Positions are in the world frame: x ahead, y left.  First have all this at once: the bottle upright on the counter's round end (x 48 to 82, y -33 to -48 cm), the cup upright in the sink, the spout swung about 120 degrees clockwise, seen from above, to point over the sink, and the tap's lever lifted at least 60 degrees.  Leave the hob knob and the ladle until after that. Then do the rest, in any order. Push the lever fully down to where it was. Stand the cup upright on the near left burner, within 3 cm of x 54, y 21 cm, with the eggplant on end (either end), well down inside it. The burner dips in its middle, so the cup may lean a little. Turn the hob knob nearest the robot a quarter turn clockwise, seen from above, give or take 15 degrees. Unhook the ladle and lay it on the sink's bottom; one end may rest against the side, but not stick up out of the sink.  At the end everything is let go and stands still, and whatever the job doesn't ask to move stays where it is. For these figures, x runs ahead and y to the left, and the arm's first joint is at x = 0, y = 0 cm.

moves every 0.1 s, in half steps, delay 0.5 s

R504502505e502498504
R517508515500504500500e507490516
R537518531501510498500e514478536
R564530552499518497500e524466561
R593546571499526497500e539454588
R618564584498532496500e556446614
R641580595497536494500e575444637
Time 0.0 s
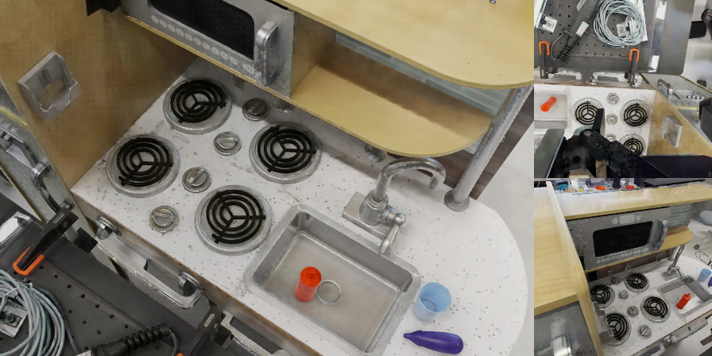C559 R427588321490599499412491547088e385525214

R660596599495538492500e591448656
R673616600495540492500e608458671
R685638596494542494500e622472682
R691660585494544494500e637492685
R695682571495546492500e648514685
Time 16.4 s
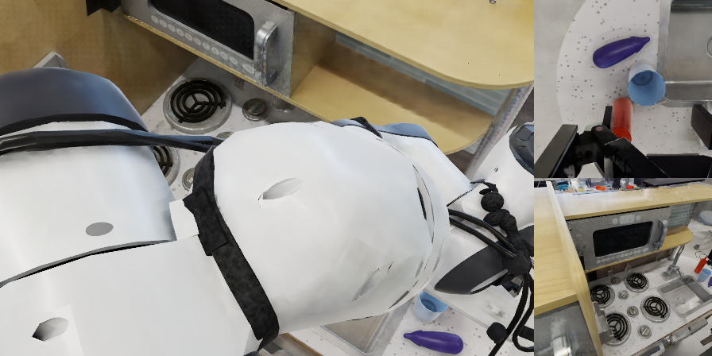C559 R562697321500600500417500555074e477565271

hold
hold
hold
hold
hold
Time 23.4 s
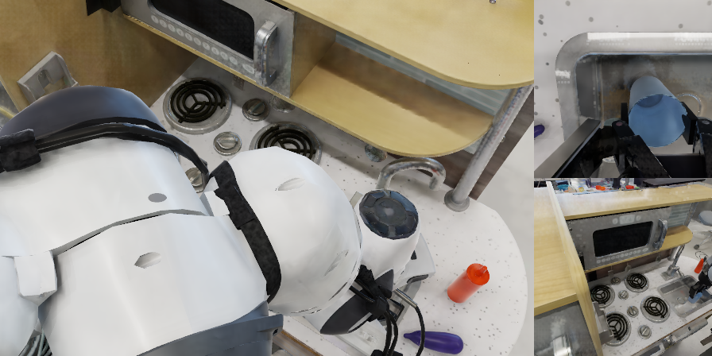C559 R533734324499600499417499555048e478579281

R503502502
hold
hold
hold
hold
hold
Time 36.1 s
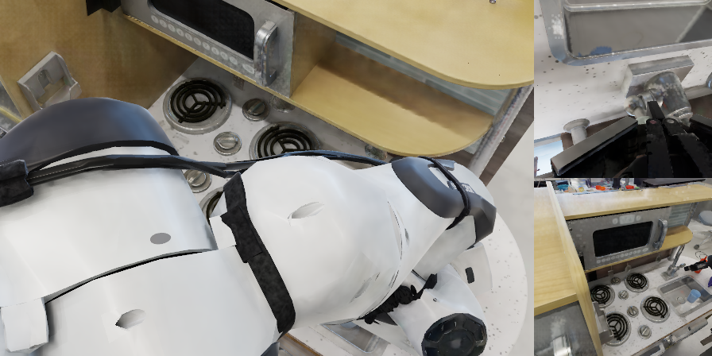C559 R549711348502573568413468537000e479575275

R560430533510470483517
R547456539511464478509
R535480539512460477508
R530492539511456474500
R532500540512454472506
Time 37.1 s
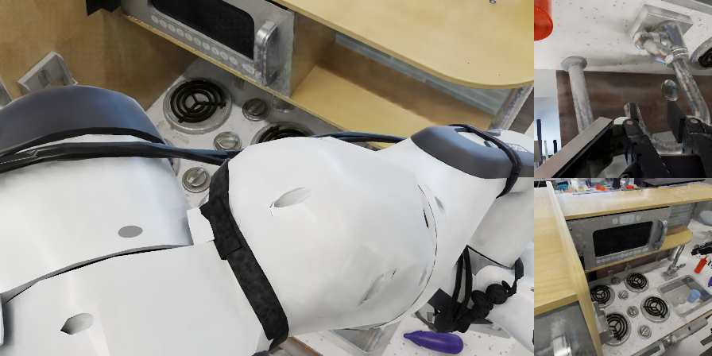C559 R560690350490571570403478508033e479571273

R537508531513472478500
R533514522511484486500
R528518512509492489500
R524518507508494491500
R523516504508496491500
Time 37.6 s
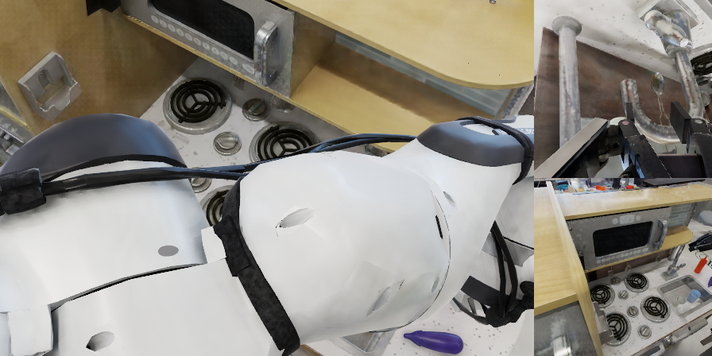C559 R562686355479569570403492479039e480578274

R523512504507496492500
R521510503506498494500
R520502505506500494500
R517496503505500496500
R512490503
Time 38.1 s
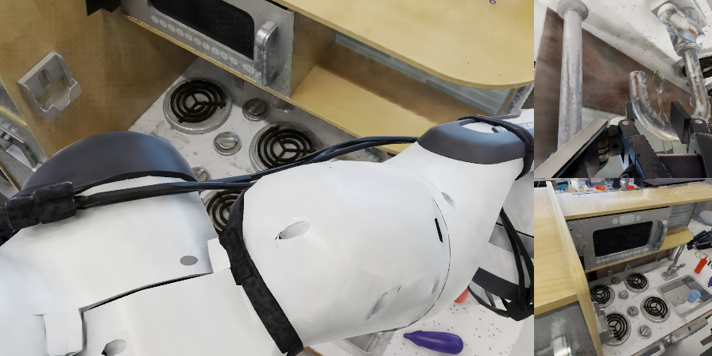C559 R563687358477568570404496473039e481583274

R505488503
R501490503
R496494502
R495498501
R495498501
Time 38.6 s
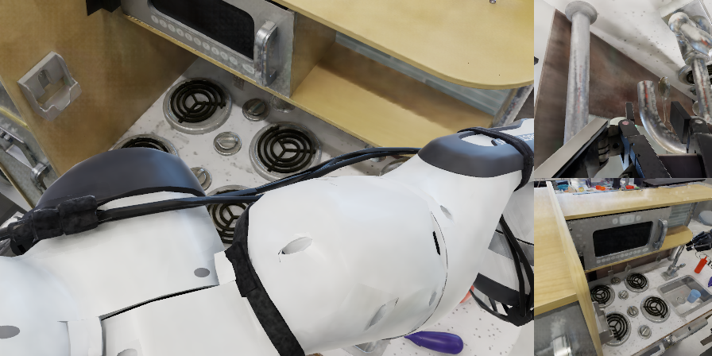C559 R566689358478568570404500471039e482587275

R496498500
R496500500
R496500500
R496500500
R496500500
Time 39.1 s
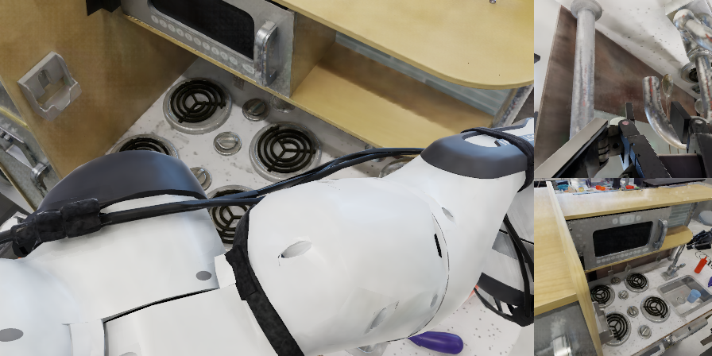C559 R567688358479567571404500471039e482588274

hold
hold
hold
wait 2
R497508510
R492518521
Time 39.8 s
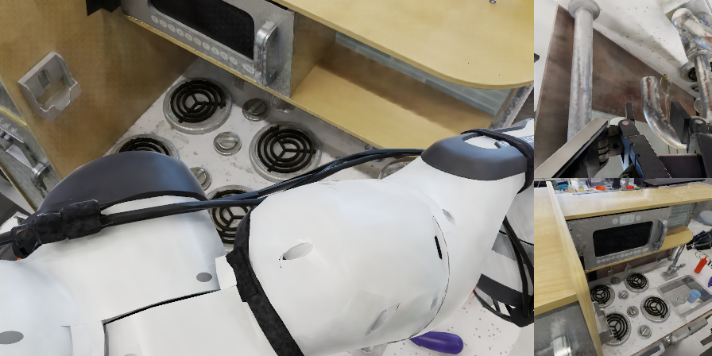C559 R566688358478567571404499471039e482588274

R490526529
R491532532
R495536532
R500536528
R507532523498504496500
R508528518499504495500
R507526516499504495500
R504524516499504495500
R501526514499504495500
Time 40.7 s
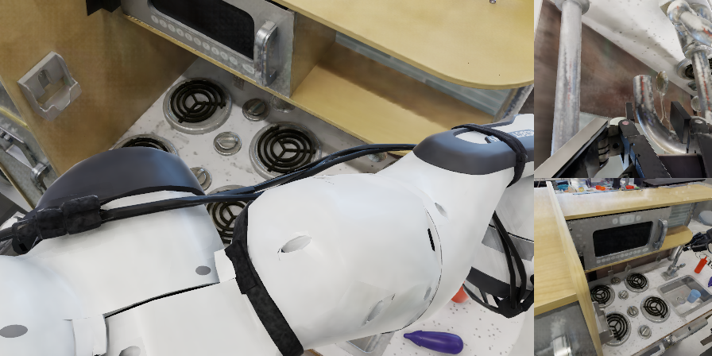C559 R562691362476566571405498470039e481589276

R500524512499504495500
R501522510
R502520508
R501518505
R501518505
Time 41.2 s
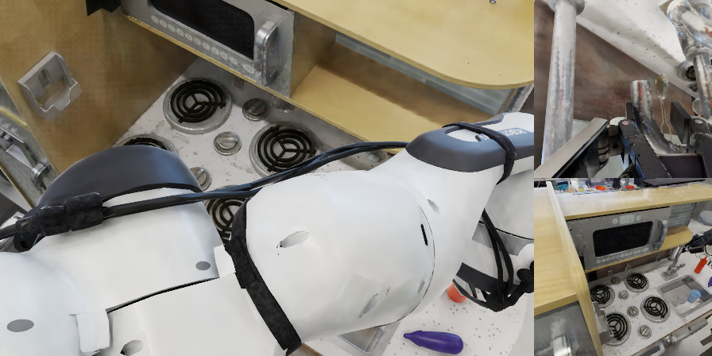C559 R561693364477566572404498471039e481590277

R501518505
R501516505
R502512504
R503508502
R503506499
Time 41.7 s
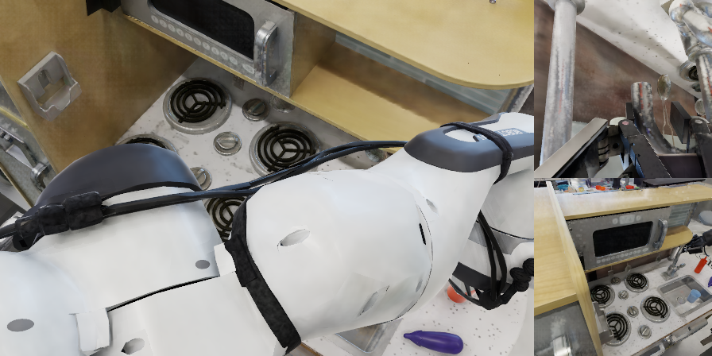C559 R561693365478566572404499472039e481590277

R504504498
R504502498
hold
hold
hold
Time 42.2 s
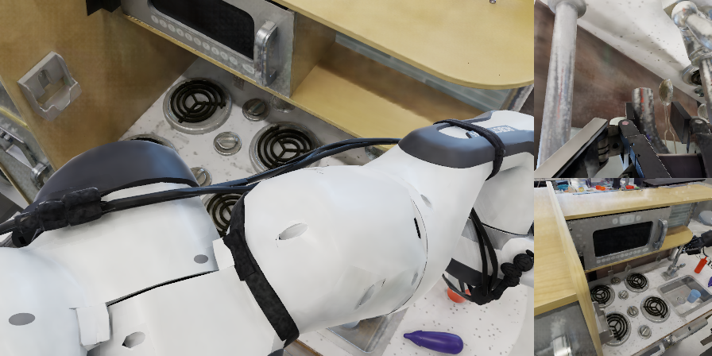C559 R561695366479567572404500472039e481590278

hold
hold
R503496502
R503496502
R502496501
R499496502
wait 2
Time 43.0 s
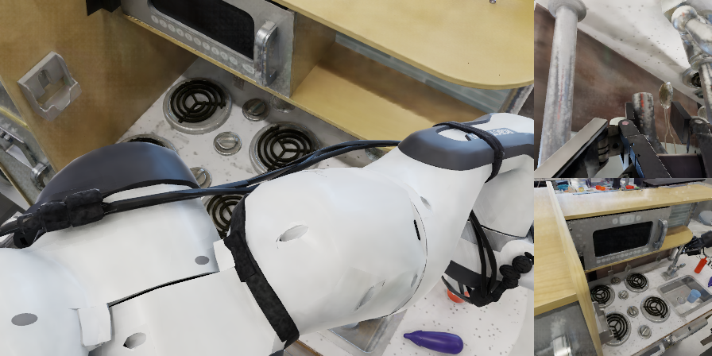C559 R561696365479567572404500472039e481590278

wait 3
R489498496
R481498493
R481498493
R481498493
R482496480499496502500
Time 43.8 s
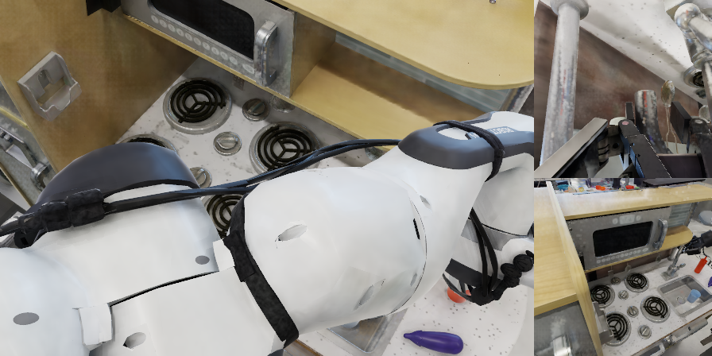C559 R561695366480567572404500472039e481591278

R478496466497492501500
R472494453497488501500
R465494445497484501500
R454492436497484501500
R443492431496486502500
R427490431495492501500
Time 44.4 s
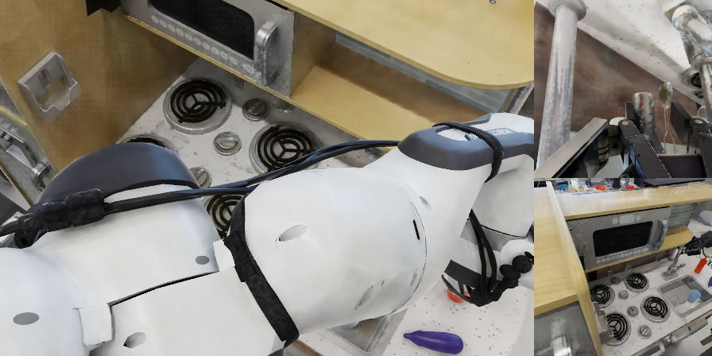C559 R561696365479567571404500471039e481590277

R410490433494498503500
R395488445494512503500
R388486457493526500500
R405484472494524499500
R405480476494524499500
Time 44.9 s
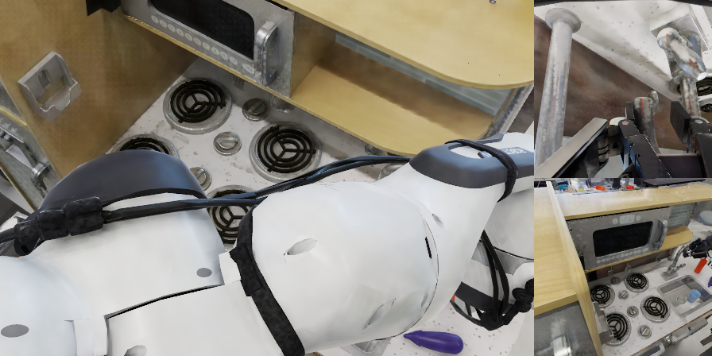C559 R559697356476567570406502466039e481586275

R414478480494526499500
R422478482494526499500
R431480480494522499500
R437480481494518499500
R446482482494516499500
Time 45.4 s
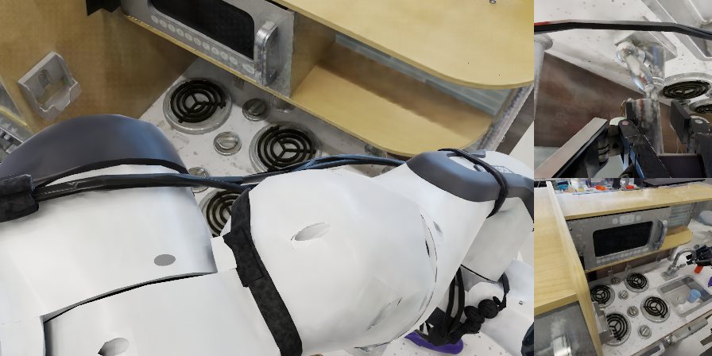C559 R548698351482568571403499476039e480573272

R449482484495514497500
R451484485493512496500
R453484486493512496500
R453486486492512498500
R457484486494510499500
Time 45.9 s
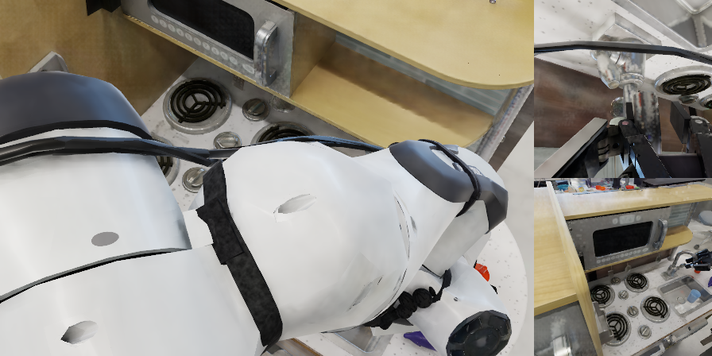C559 R540697351492568573400499490039e477565271

R464486483494506499500
R469486482494502499500
R473486482495500497500
R475486483495500497500
R474486485495500497500
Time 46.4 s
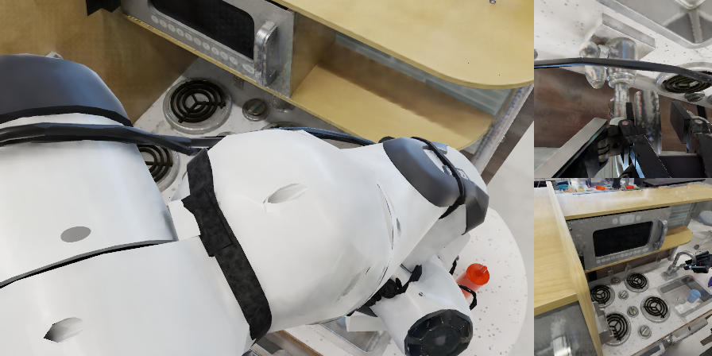C559 R536697351498569573400499498039e476562270

R473488486
R474494489
R477500491
R487504495
R495506497
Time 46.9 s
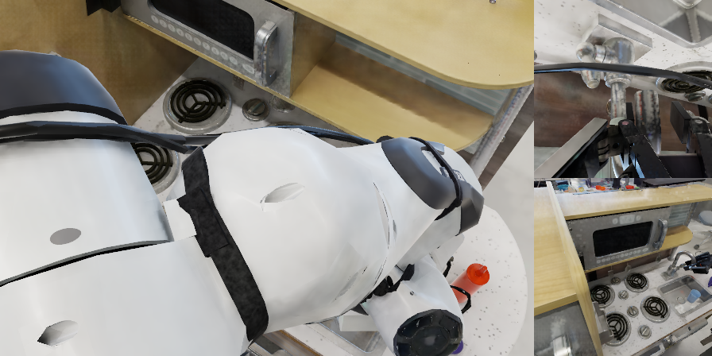C559 R536696350499569572400500499039e475561269

R502506501
R503504502
R505504503
R505504503
R505504503
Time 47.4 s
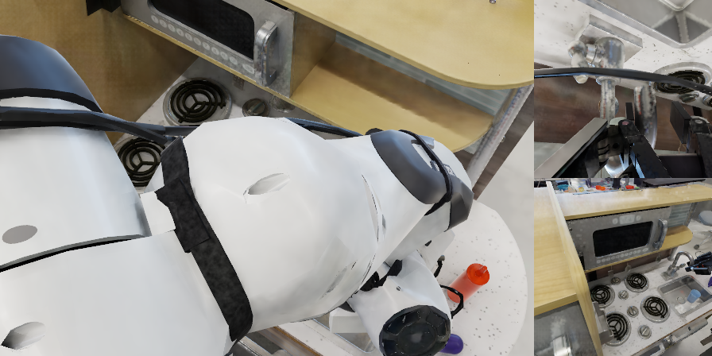C559 R532695349499570571400500499039e474558268

R505504503
R505504503
R505504503
R505504503
R505504503
R505504503
R505504503
R503502502
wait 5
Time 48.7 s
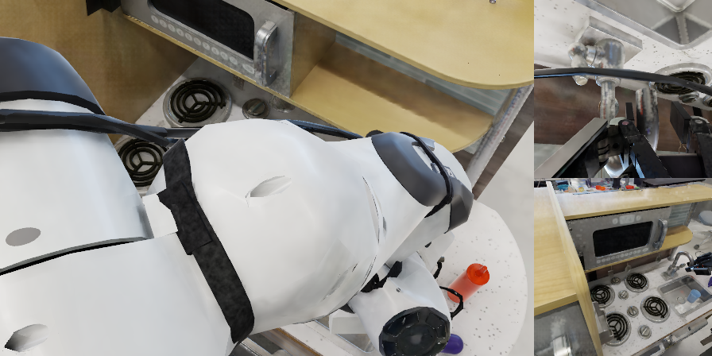C559 R533695349499570571400500499039e474558268

R496484486
R493468473
R490444450
R483422430
R501436424
R519458425
R533484433498494503500
R541512462497490505492
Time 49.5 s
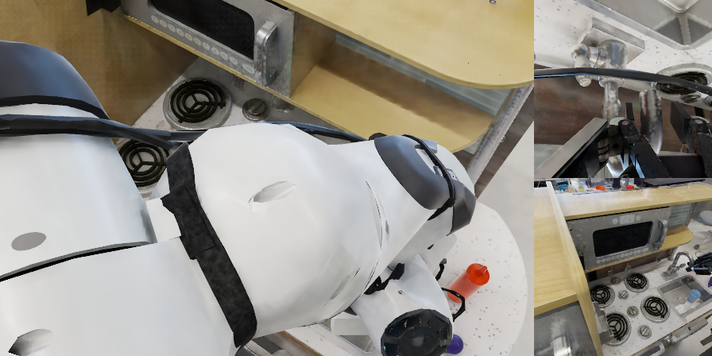C559 R534694347500570571400500500039e474557267

R553530492496488507492
R558540516496486507494
R549552547496482507488
R535558570494478506488
R526558585491476507491
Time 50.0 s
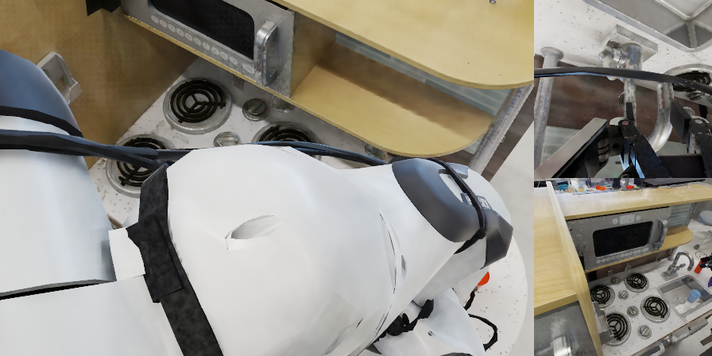C559 R541688335502570571400503500037e473554263

R519544567494482506500
R519540562492484505487
R520536553494484506487
R521534547494484506491
R518532543494486506500
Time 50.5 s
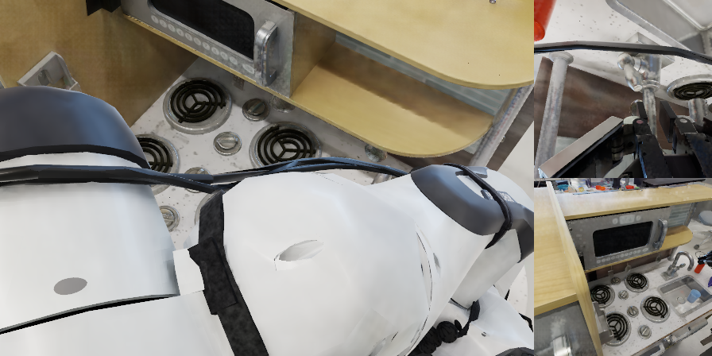C559 R550695342494571570401503489019e477564266

R515530537492488505500
R510526529492490505493
R509522524492490505493
R508516518494492506493
R505514515493492508500
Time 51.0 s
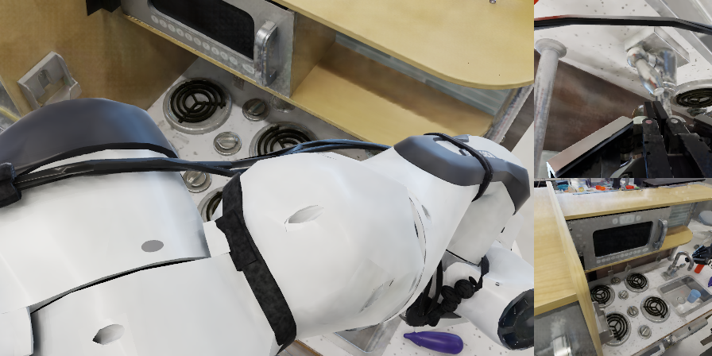C559 R553700353488572568402503480006e479575274

R505514512493492508500
R505514512491492507500
R503514511492494505500
R500512507492496505500
R498510503492496505500
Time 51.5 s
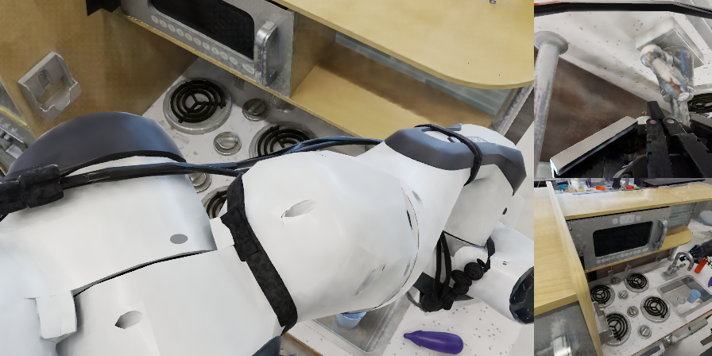C559 R554703359485572567403503475000e480582277

R497508498491496507500
R496506495491496507500
R497504494491498507500
R495504492494498506500
R496504495494498506500
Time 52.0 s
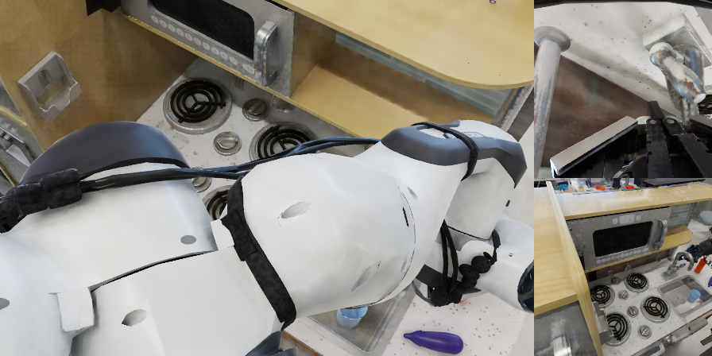C559 R555705362484573567404503473000e480586279

R497504498
hold
hold
hold
hold
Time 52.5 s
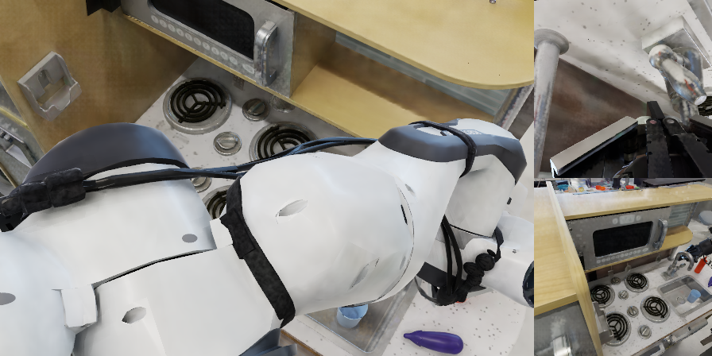C559 R555705361482574565404501472000e480587279

hold
hold
R493504489
R487510478
R480516467
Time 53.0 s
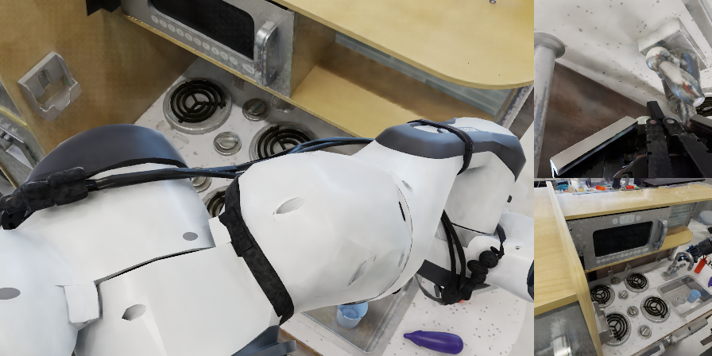C559 R555706361481575564404499472000e480588280

R473520459
R471522455
R468520456
R470520461
R471520467503502495500
R478510478504502493500
R483510485504504493500
R485510491504504493500
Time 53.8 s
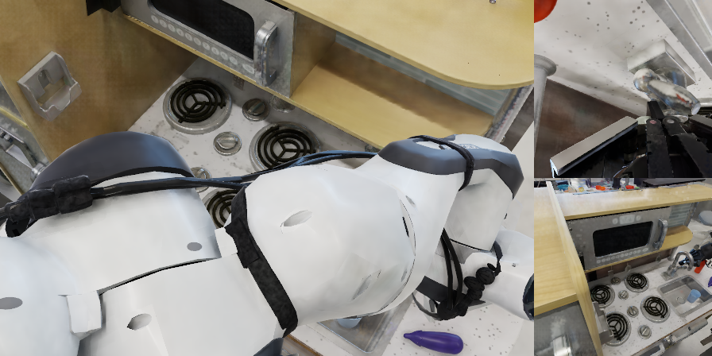C559 R552711355479575563404497471000e480588278

R488512493506504494500
R489510496506504494500
R492512498506504494500
R496514500506504494500
R496516502506504494500
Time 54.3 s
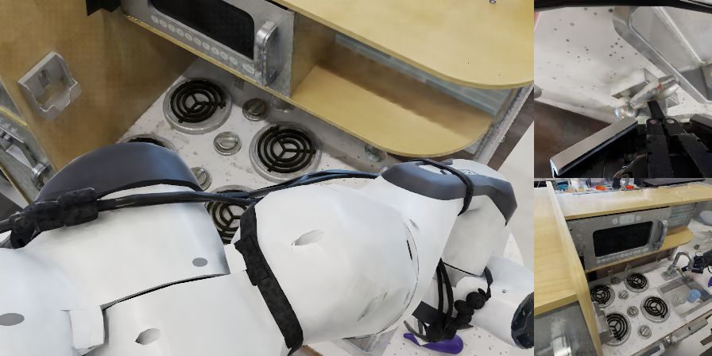C559 R549715350478575562405497470000e481588276

R498518503504504493500
R498520503504504493500
R498520503504504493500
R498520503504504493500
R498520503504504493500
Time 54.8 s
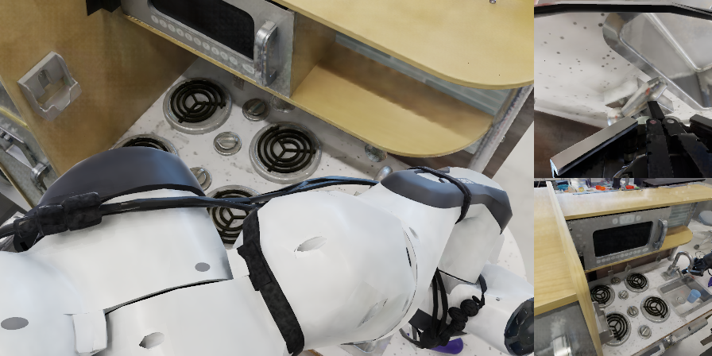C559 R548717349477575562405496470000e481589276

R498520503504504493500
R498520503504504493500
R498520503504504493500
R498520503504504493500
R498520503504504493500
R499510502504504493500
R500500500504504493500
R501480494504504493514
R503460488504504493509
R493444468499494490515
R480430451494484487506
R461446437486472485518
R440466429480462483512
R426488428477456484525
R421500430475454483516
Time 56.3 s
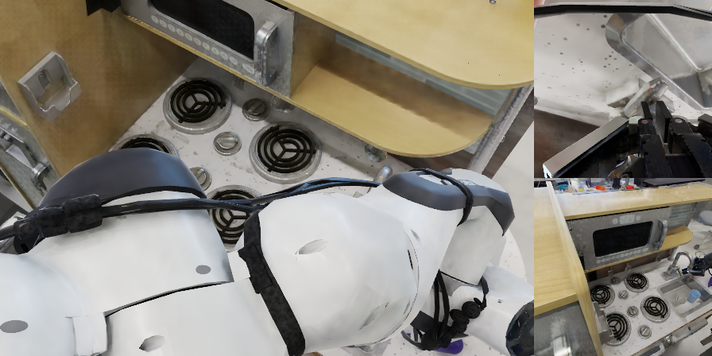C559 R549716348478575562405497470011e481587275

R433500449482466487515
R440498453484470488522
R449496453487472487515
R454496452487472487514
R463492460489478487500
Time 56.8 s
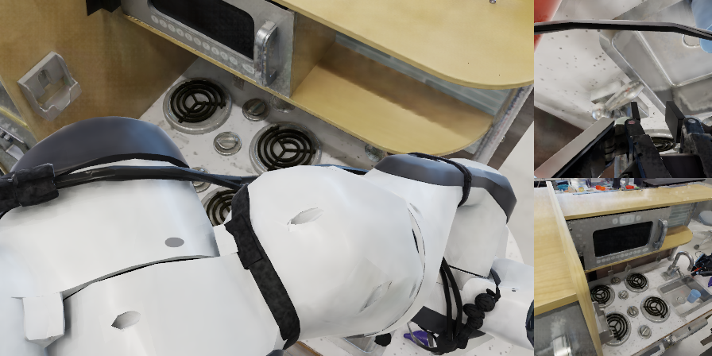C559 R545713337474584549413501451039e480578276

R467492466491480488513
R469490470493482489512
R470490473493484489509
R471490474493486489500
R471492474494486490500
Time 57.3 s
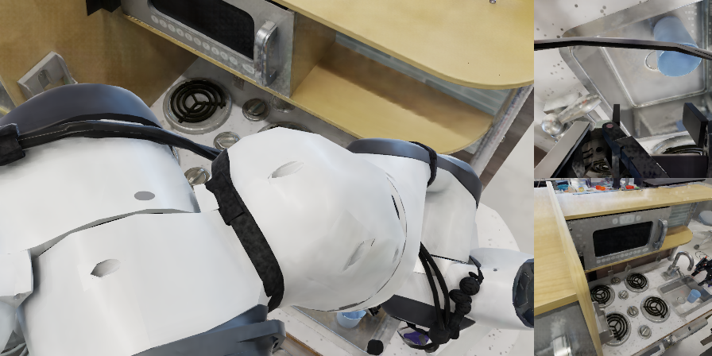C559 R538715331470588536422499438061e477574279

R471492474494484490500
R474490478496488491500
R478488482498490492500
R480486486500494493500
R484484488500494493500
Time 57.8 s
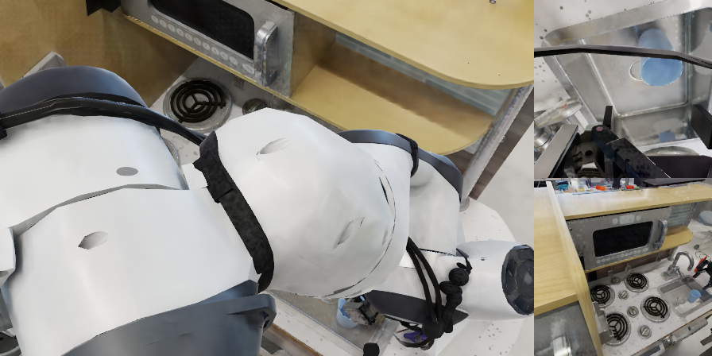C559 R535716328470591529427498432074e476573281

R486484489500496493500
R486484489501496494500
R481488489
R474496489
R474504489
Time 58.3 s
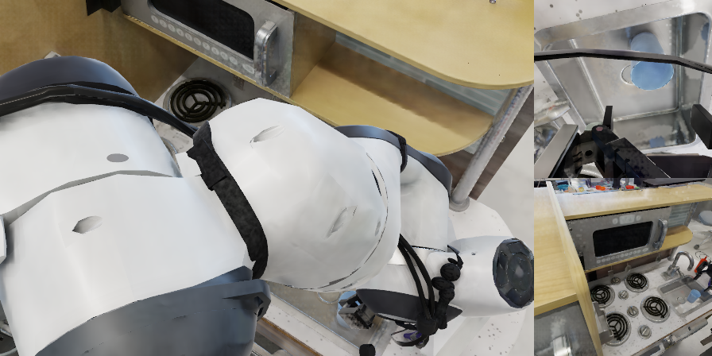C559 R534716326470592526430498429074e475571281

R478510494
R488510500
R497506505
R504502509
R507502509
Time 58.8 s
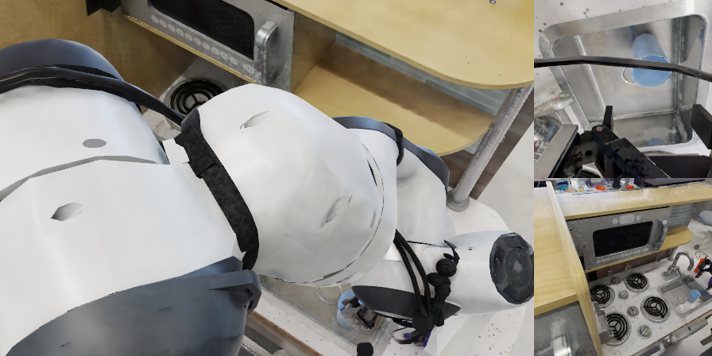C559 R534713325473593525431500427074e474568281

R508502507
R507502504
R507502504
R507502504
R506502501
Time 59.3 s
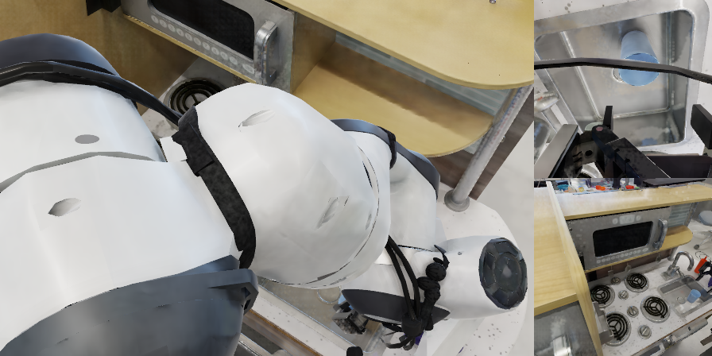C559 R531714324472593525431499427074e474567281

R503504502
R502504501
R502504501
R502506501
R500506500
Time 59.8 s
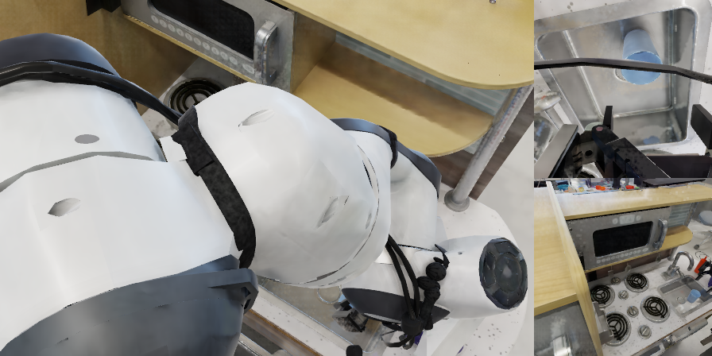C559 R532714325473593526431500428074e474567281

R500504500
hold
hold
hold
hold
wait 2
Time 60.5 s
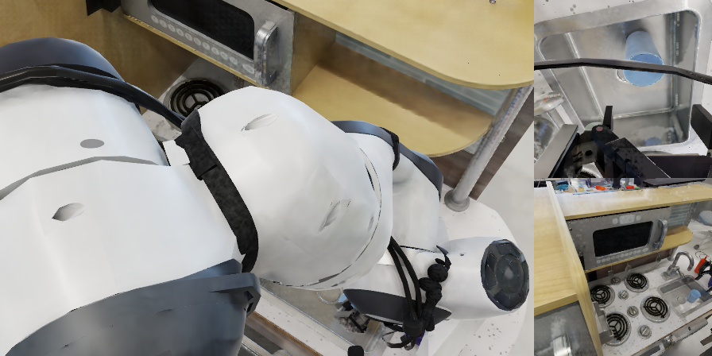C559 R532715325473593526431500428074e474568281

R497520501
R497542501
R500562500
R502572501
R508572502
R511562504
R514546504
R516536505
R516530505500502493500
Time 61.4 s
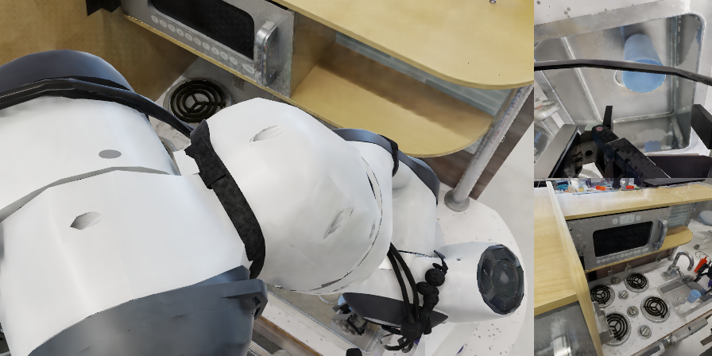C559 R531720324471592526431499427074e476572281

R513526505500502493500
R511526504
R510526503
R511526502
R511524502
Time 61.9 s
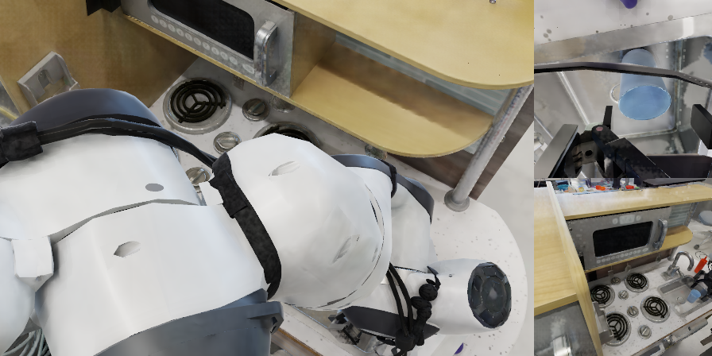C559 R531729324470592526431498427074e478580282

R511518502
R511512502
R511508502
R511504502
R508504502
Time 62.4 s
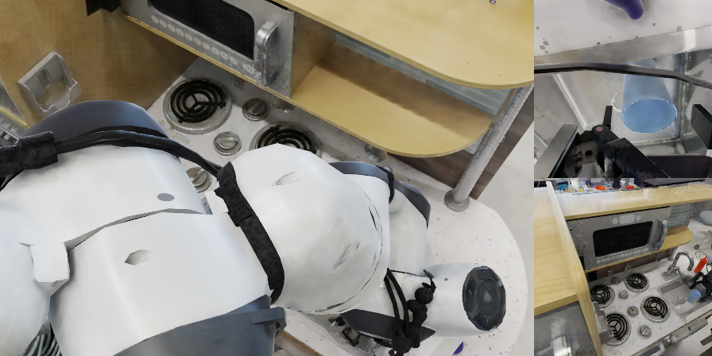C559 R531733325471592526431499427074e478583282

R503502502
hold
hold
hold
hold
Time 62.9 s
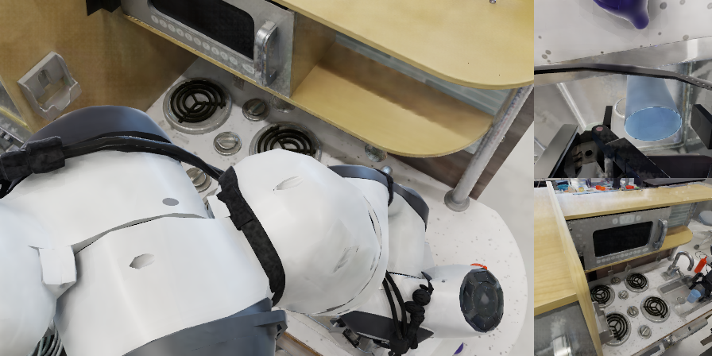C559 R532734325473593526431500428074e478584282

R500500500499498502460
R500500500499498502460
R498500499499498502460
R498500499499498502460
R497500498499498502460
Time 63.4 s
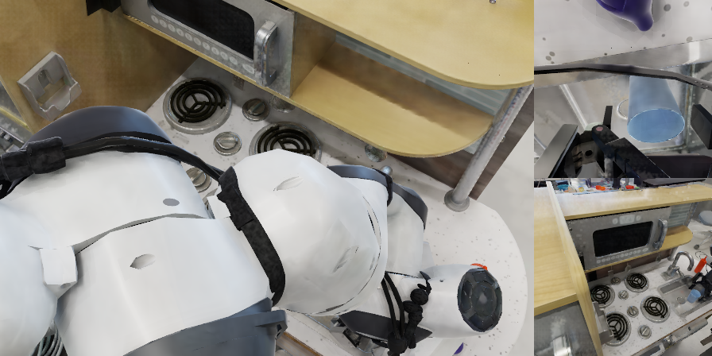C559 R533734325473593526431500428074e478584282

R497500498499500502460
R497500498499500502460
R497500498499500502460
R497476498
R497452498
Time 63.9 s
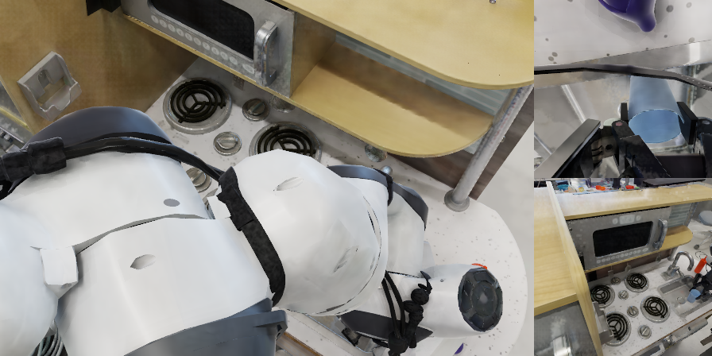C559 R533734325473593526431501428048e478585282

R491408499
R482366499
R438356498
R393360500
R395398493495502504490
R389426499496504502490
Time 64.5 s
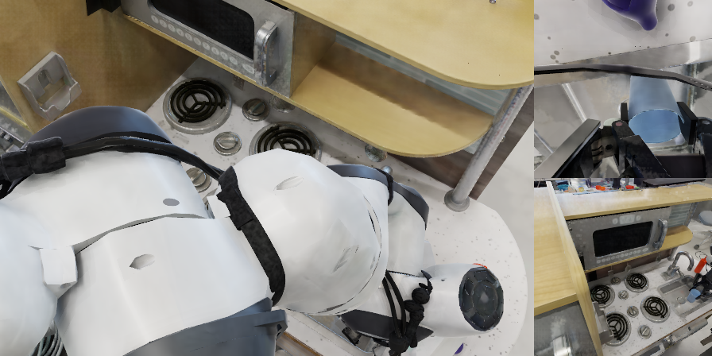C559 R534732326473593527431501428048e477581282

R395446505496506500490
R394456510497506498490
R415464506497506498490
R420464518498506496490
R422466526496506495490
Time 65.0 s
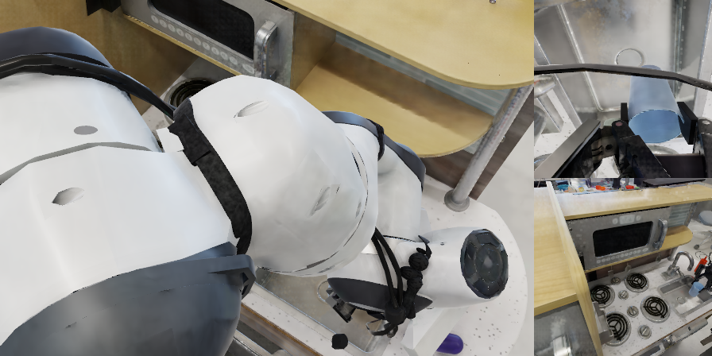C559 R524714329471592527433500426048e472566283

R418466537496506495490
R432468529496506495490
R431470534496506495490
R431472534498508496490
R425472540498508496490
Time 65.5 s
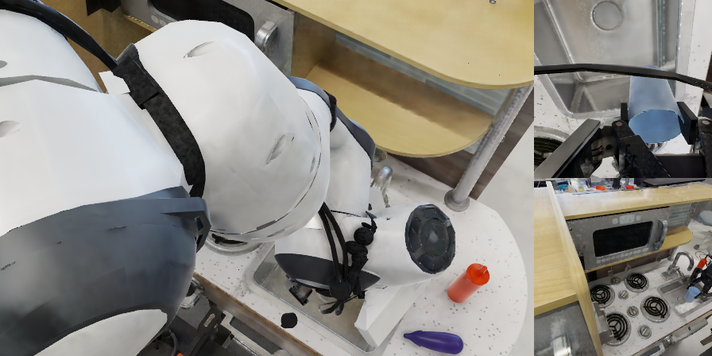C559 R510711335470592526433500426048e467558285

R439474529496508495490
R436474530496508495490
R433474535497508494490
R427472541497506494490
R442474528496506495490
